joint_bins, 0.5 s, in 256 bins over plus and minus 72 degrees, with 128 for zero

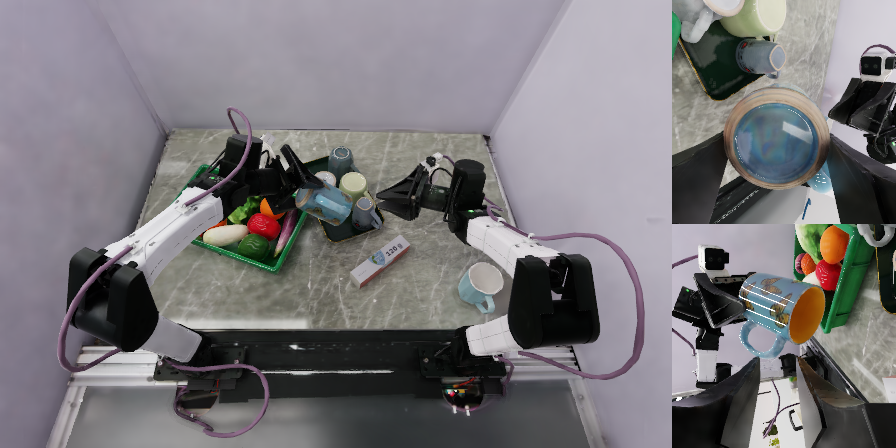R joints 4 85 45 17 -58 69, 330 -122 225, 42 88 -21, -5 -20 -98, 36. L joints -24 87 68 -20 24 -54, 347 58 225, 50 -66 -56, 8 -61 79, 87. Camera -124 9 863, 51 -2 -86, -1 -100 2

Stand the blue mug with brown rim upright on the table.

132 136 125 154 130 143 104 133 124 104 167 137 103 132
